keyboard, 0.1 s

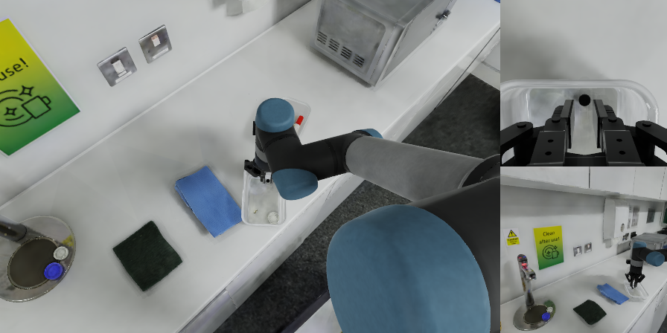R 45 792 383, 0 100 1, 100 0 -4, 16. Camera 832, -1 88 47, 100 1 0

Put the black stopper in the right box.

-
